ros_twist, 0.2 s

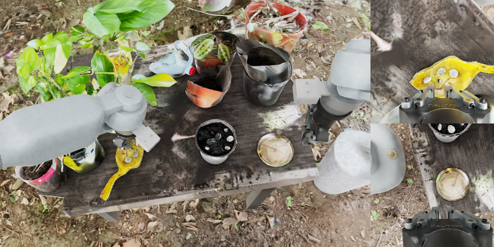R 448 -256 187, 0 0 -100, 99 -11 0, 14. L 503 219 55, 14 16 -98, -76 65 0, 19. Camera 144 27 882, 46 3 -89, 0 -100 -3

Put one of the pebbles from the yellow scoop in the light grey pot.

right_twist: {linear: {x: 0.000, y: 0.000, z: 0.000}, angular: {x: 0.00, y: 0.00, z: 0.00}}
right_gripper: {position: 0.014}
left_twist: {linear: {x: 0.004, y: 0.004, z: -0.029}, angular: {x: 0.00, y: 0.00, z: 0.00}}
left_gripper: {position: 0.019}
